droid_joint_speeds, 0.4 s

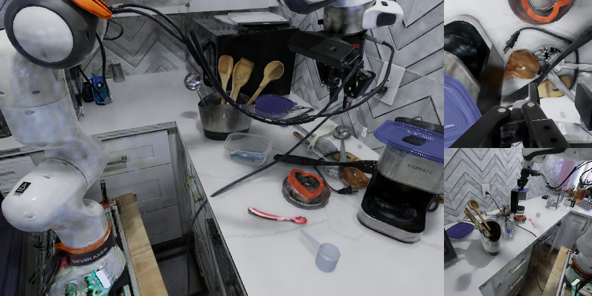R joints -37 2 20 -91 5 107 -20, 615 -165 301, 24 1 -97, -3 100 1, 36. Camera 107 -559 574, 37 73 -57, 89 -45 -1

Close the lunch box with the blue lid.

[-0.11, 0.19, -0.02, 0.29, 0.06, -0.05, -0.42, 0.58]
